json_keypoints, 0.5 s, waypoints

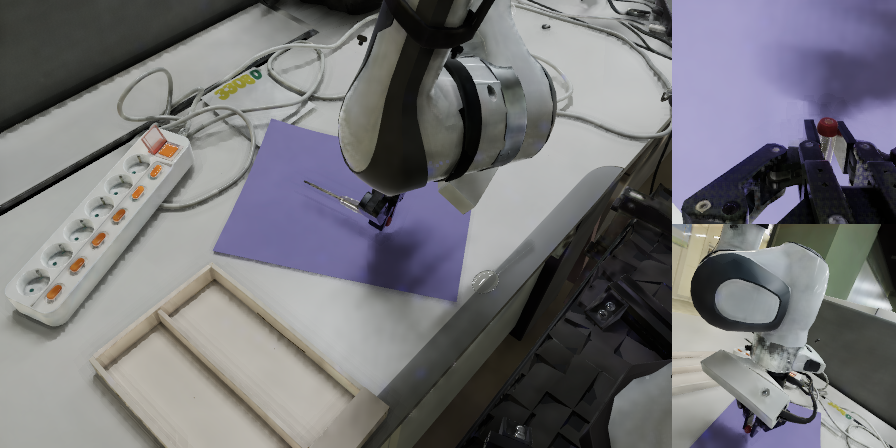R 402 -43 40, 15 3 -99, -18 98 1, 18. Camera 114 350 608, 44 -46 -77, -73 -69 0
{"arm": {"points": [384.7, -47.1, 158.5, 405.6, -61.8, 39.7, 398.6, -24.2, 40.0]}}

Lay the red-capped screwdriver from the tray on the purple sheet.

{"arm": {"points": [390.8, -52.2, 135.4, 411.9, -58.9, 17.1, 408.1, -39.2, 16.9]}}
